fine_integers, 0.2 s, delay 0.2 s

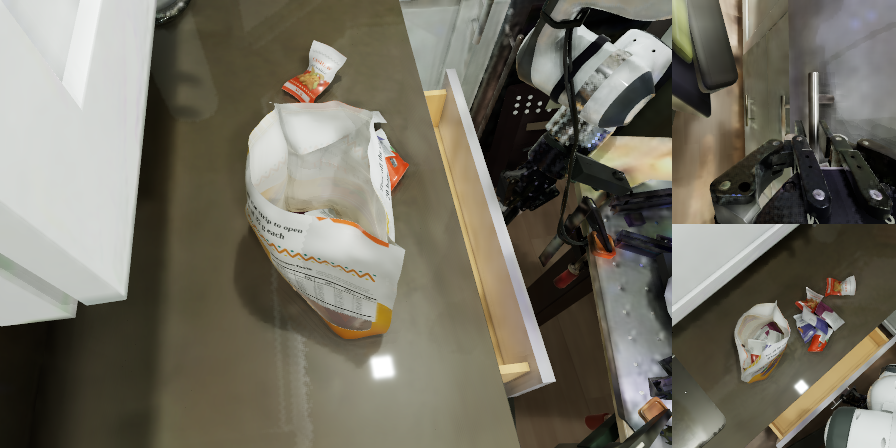R 254 -191 -117, 40 42 -81, 85 15 50, 19. Camera 533 227 630, 3 -45 -89, -100 -7 0
25392,-19147,-11729,17795,23261,9341,1892

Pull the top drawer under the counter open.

23269,-20776,-7270,16746,24641,8751,2246
